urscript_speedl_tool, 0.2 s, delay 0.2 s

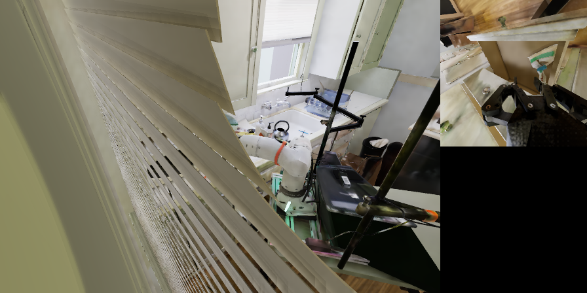R 240 1298 1003, 33 67 67, -72 64 -27, 49. Camera 938, 0 56 83, 100 0 0

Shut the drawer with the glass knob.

speedl(in_tool([0.000, -0.002, 0.001, 0.00, 0.00, 0.00]), a=5)
rq_move(111)
